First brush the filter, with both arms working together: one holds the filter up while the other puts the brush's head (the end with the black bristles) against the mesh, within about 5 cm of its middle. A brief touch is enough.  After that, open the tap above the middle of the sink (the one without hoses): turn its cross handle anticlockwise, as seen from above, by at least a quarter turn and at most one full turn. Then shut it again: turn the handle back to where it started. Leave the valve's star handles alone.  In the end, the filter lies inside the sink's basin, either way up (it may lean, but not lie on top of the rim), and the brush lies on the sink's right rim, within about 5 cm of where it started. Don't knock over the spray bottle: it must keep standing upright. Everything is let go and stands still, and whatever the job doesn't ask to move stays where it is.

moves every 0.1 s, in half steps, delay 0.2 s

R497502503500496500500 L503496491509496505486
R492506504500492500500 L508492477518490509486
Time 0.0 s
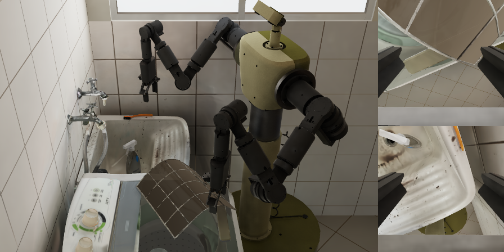C534 R452787719503600503541496591078e491752698 L523772520499600503537497593079e563740501

R492508505501492498500 L508490473520488509491e563486450
R495504502e503490486 L507494481513492505500e554478451
R495504502500494500494e505490485 L510494478513492505490
R492508504502492501494 L507492475521490508489
R490508503500492500495 L509492476521490508492
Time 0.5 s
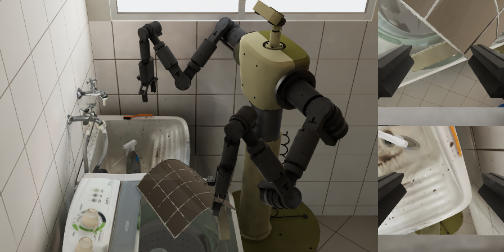C534 R450788721502600504537495593077e491752698 L523770516492598516532488594062e574738493

R490510505501490498500 L506490477524488509489e558502476
R489512507503488499500 L505490474530486511490e561506478
R492508504500492500500 L505494481519490507492
R492508504500492500495 L501494485519490507500
R489512507501488498495 L499494485531488509500
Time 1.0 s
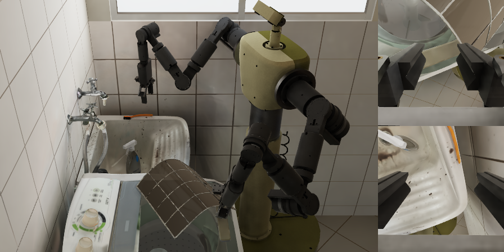C534 R447790722502600507529493595071e491752698 L525768510482592535525470592037e586740488

R487514508503488499493 L497494486535486509500
R487516508502488501500 L495496490533486508500
R488516509500488500500 L492496493535486509500
R488516509501488498500 L491498495535486509500
R487518508503488499494 L492502497535488509500
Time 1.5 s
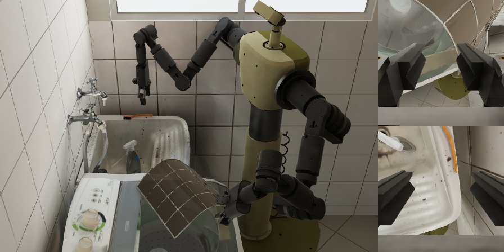C534 R444793725501600509519491598064e491754700 L523766508470577556519447582038e592745489

R487518508503488499494 L494502500536490507500
R492510504500492500500 L498500499520494503500
R494510504500492500500 L499500497518494504500
R492514505501490498500 L496502499526492505500
R492510504501492498500 L498504499522494504500
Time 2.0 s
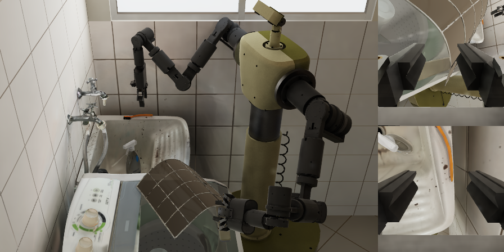C534 R441797727501599512509488599057e491756702 L521767509461557572516427567038e595751491

R493510502500494500495 L501504498520496503500
R492512504500494500495 L501502498520496503500
R492512504500492500500 L501502498520496503500
R495510502500494500500 L501502498516496502500
R496508501501496498500 L501504498515496501500
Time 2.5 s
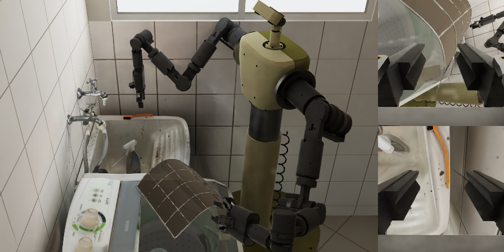C534 R438800729500599513503487599052e491757704 L520767509456541580516416551038e596754493

R496508501501494498500e497508514 L501502496514496503500
R496508501e498510516 L501502496514498503500
R497508501498496499500 L501502496512498502500
R497506501 L501500496510496502500
R498506499500496500500 L503502497510498502500
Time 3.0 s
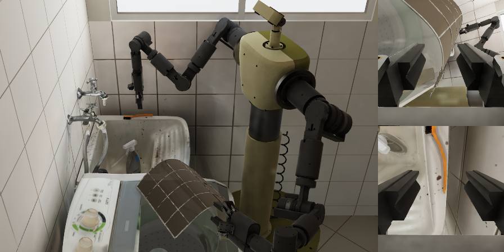C534 R437802730500599515498485599052e491759707 L520768510454529584516410540038e596756495

R498504499 L503502497506498500500
R498504499498498499495 L501500496506498500500
R498506499498498499495 L501500496508498503500
R498504499500496500500 L501500496506498502500
R499504497 L503502497506498500500
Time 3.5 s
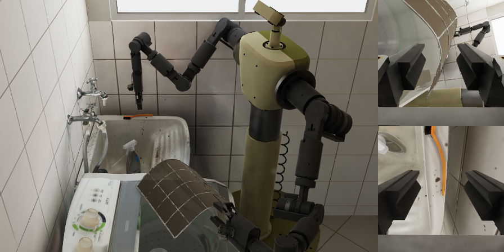C534 R436803731500599515496485599049e491759707 L519769510453522585516407533038e595757495

R499506497 L503500497506498500500
R498504499498498499500 L503500497506500502500
R498504499 L501500496508500503500
R498504499501496498500 L503502497506498500500
R499504497 L503500497506498502500
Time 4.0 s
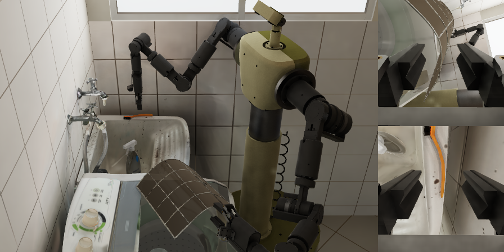C534 R435804732499599516494484599047e491760708 L519769510452516586517405527038e595757496

R499504497 L502500494508498503500
R498504499498498499500 L502500494506498500500
R498504499 L503502497506498500500
L501500496
R499502496 L501500496
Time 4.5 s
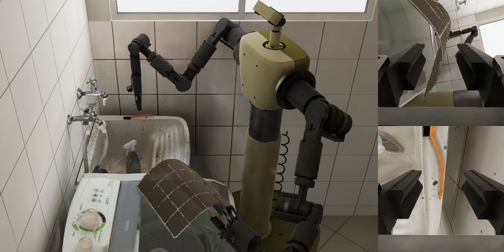C534 R435805732500599516492484598047e491760708 L520770510452511587517404522038e594757496

L504498495
L504498495
hold
hold
hold
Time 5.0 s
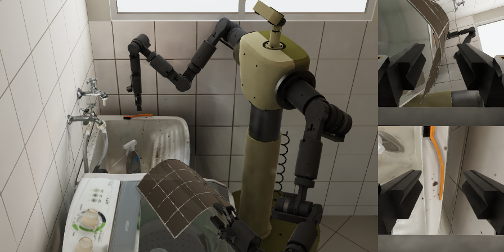C534 R435805732500599516492484598047e491760708 L519769510451510587518404521038e594757496

R504512501500498500484 L497500509500504500500
R505522504500500500484 L493502519500508500500
R506526506500502500490 L491502520500508500500
R506526506 L492502521503510499500
R505526504 L493500519503510499500
R505526504 L492500523501508498496
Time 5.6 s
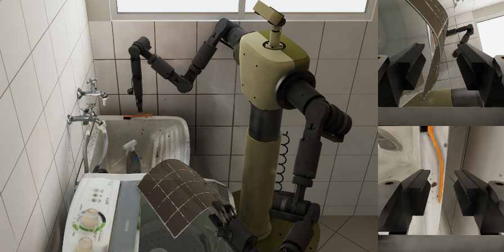C534 R436810733500599516491484598028e493763709 L518770513456509589519404519038e591756496

R505526504 L491502524500510500500
R505528504 L491502524502510501500
R504518501 L494500517503506499500
R502514501 L495500513501506498500
R499518502 L495500515500508500500
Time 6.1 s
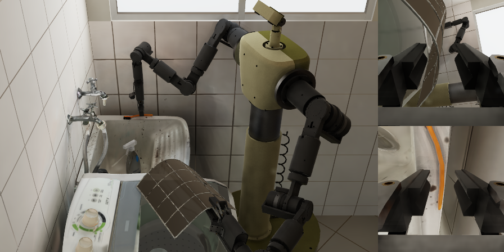C534 R437816734500599516491484598029e496766709 L516770519463508593520403517034e586753496

R499514502500500500471 L495500513500506500466
R500508500500500500471 L495500507500502500466
R500504500500500500482e503508510 L499500504500500500479
Re500506511
Le496494499
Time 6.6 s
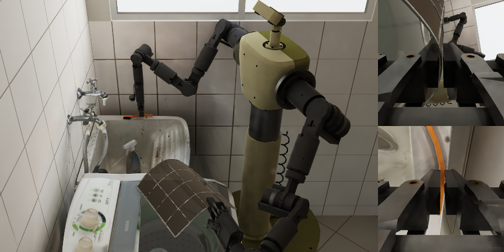C534 R437819735499599516492484598004e497768710 L515770522468508595519403515004e582751496

Le495492496
Le495492496
Le495492496
R501484498 L497476503e501506504
R501466496 L495450509e503516510
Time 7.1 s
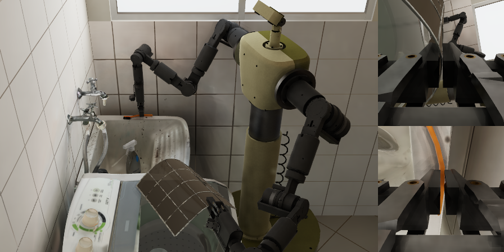C534 R437819735499599516492484598004e497768711 L515770523468508594520403515003e582751496

R500462494 L496444518
R500462494 L493444525
R499478496 L496468516
R498494499 L501492504
hold
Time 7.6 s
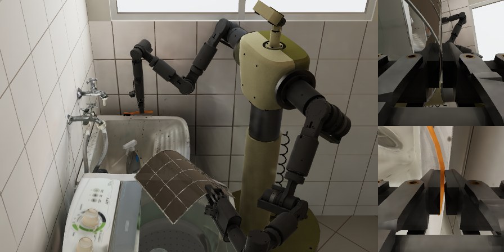C534 R437813733500599515491485598004e495765710 L514759526468509594519403516002e583755499

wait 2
R498486487498490499496 L496486518501500498498
R496474475498480499496 L489472536499498496498
R495470473498478499496 L489468543498498495498
R496468471497478497496 L489468543497498497498
R496468471497476497496 L489468543497498497498
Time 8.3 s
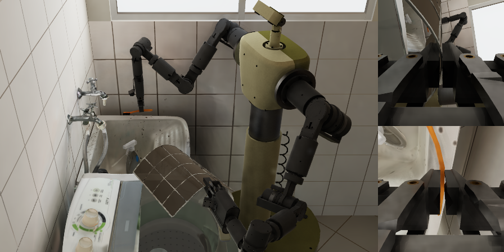C534 R437809730499599515482485597004e494764710 L512754532468510594517403516002e583759502

R496470471496476499496 L489468543498498495498
R495470473496478499496 L489468543498496495498
R493468472498478499496 L489468543
R494468470498478499496 L487470542497498497498
R496470471496478499496 L487470542496496492498
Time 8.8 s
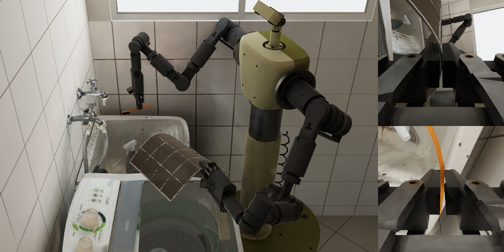C534 R436800722498599512461489591004e490759708 L509745543465513593512403519002e581764508

R496468471496478499496 L487470542496496492498
R495468473497478497496e490470479 L486470544496496494498
R493470472499478497496e492470476 L484470543496496494498
R495470468498478499496 L483470541496496492498
R496468471496476499496 L483470541496496492498
